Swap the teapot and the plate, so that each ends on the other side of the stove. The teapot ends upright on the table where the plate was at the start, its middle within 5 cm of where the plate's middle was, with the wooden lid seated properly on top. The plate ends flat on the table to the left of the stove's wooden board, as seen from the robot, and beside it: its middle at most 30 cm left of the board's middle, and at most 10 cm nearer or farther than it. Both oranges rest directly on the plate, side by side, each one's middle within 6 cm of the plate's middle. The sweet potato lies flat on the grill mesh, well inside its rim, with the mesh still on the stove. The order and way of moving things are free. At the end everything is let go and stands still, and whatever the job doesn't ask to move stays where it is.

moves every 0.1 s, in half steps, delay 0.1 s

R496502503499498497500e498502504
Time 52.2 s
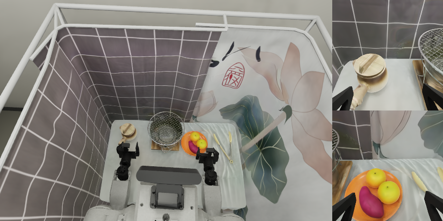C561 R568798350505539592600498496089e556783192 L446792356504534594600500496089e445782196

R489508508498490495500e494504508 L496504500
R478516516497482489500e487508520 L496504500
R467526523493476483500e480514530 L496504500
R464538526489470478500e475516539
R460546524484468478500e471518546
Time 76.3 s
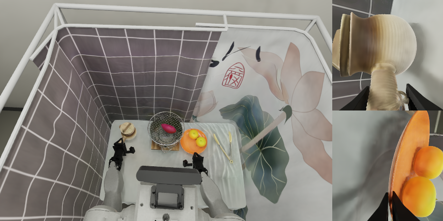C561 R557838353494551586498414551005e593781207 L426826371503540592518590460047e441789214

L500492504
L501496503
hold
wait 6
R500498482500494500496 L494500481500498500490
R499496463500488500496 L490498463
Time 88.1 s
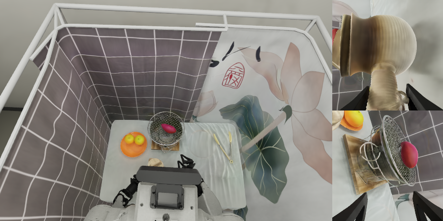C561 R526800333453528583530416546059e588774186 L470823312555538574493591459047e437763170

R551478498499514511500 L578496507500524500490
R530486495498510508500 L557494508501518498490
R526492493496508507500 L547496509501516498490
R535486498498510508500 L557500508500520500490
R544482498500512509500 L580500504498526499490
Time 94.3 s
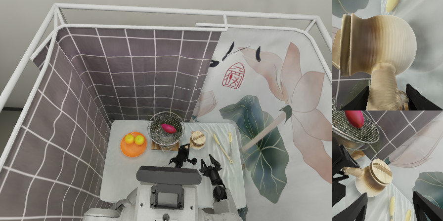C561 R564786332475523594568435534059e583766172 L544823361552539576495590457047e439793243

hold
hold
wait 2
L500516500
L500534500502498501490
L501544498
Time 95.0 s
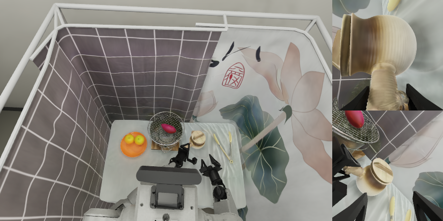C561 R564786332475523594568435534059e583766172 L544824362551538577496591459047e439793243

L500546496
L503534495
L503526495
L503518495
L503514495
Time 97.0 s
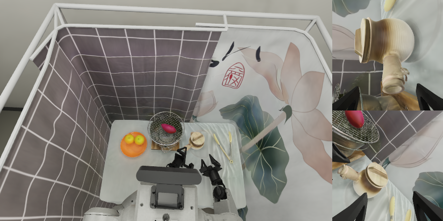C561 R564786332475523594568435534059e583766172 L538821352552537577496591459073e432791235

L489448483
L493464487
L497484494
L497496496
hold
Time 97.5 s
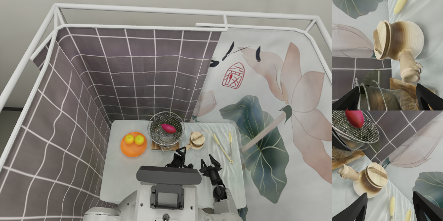C561 R564786332475523594568435534059e583766172 L536812349552536578497592460073e428791233

hold
hold
hold
hold
hold
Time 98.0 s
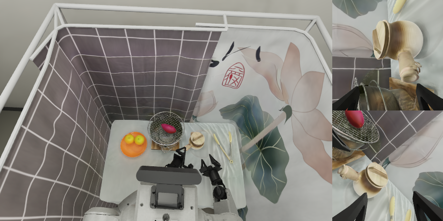C561 R564786332475523594568435534059e583766172 L536812349552536578496591460073e427791233

hold
hold
hold
hold
hold
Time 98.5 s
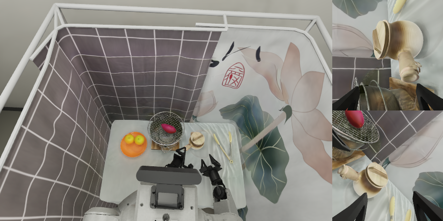C561 R564786332475523594568435534059e583766172 L536812349552536578496591460073e427791233

hold
hold
hold
hold
hold
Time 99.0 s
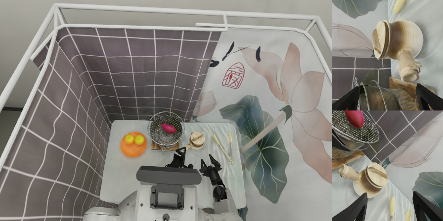C561 R564786332475523594568435534059e583766172 L536812349552536578496592460073e427791233

done
